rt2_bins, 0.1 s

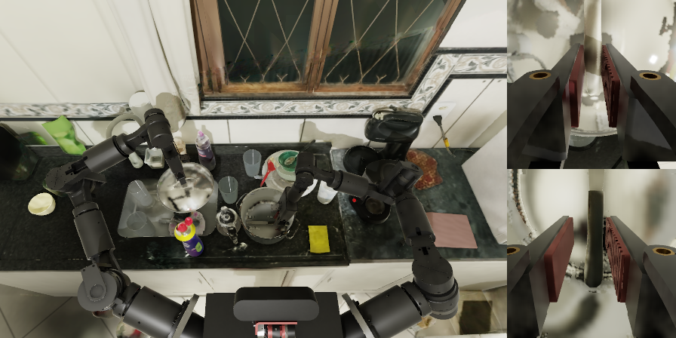R 359 -52 70, 0 19 -98, 100 -3 0, 25. L 461 325 250, 0 1 -100, -90 -44 0, 13. Camera -86 34 1227, 52 1 -86, 0 -100 -1

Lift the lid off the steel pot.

0 128 128 132 128 128 128 121 128 128 128 128 128 128 255
